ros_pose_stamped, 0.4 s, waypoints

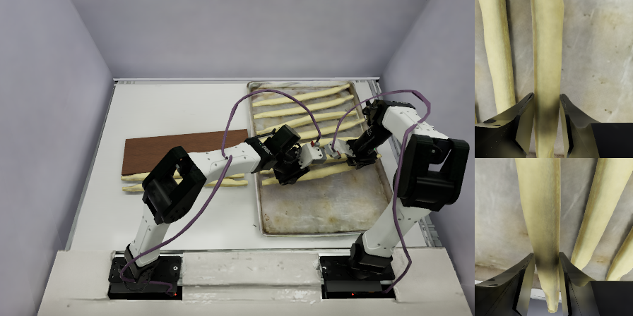R 322 -358 66, -10 24 -97, 97 25 -4, 27. L 273 -143 71, 9 -68 -72, -98 -19 5, 28. Camera -109 45 859, 50 -1 -87, -1 -100 1
right_pose: {position: {x: 0.3219, y: -0.3580, z: 0.0660}, orientation: {x: -0.611, y: -0.781, z: -0.064, w: 0.111}}
right_gripper: {position: 0.0273}
left_pose: {position: {x: 0.2729, y: -0.1429, z: 0.0707}, orientation: {x: 0.721, y: -0.585, z: 0.270, w: 0.254}}
left_gripper: {position: 0.0284}

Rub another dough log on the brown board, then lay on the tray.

right_pose: {position: {x: 0.3223, y: -0.3564, z: 0.0262}, orientation: {x: -0.615, y: -0.779, z: -0.060, w: 0.109}}
right_gripper: {position: 0.0228}
left_pose: {position: {x: 0.2748, y: -0.1404, z: 0.0306}, orientation: {x: 0.725, y: -0.582, z: 0.271, w: 0.249}}
left_gripper: {position: 0.0234}
